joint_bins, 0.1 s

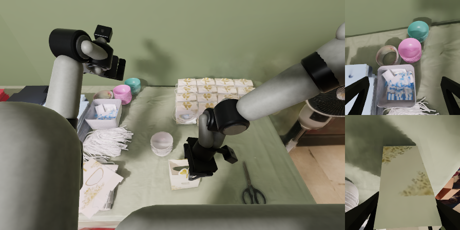R joints -92 21 -115 -105 -121 -21 14, 318 6 82, -5 30 -95, -99 -13 1, 54. L joints -17 24 10 -127 39 89 19, 593 284 264, 74 13 -66, -2 -98 -21, 90. Torso joints 499. Base. Camera 65 59 566, 71 0 -70, 0 -100 0

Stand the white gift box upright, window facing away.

128 127 128 128 128 128 128 146 128 128 128 128 128 128 128 254 128 128 128 128
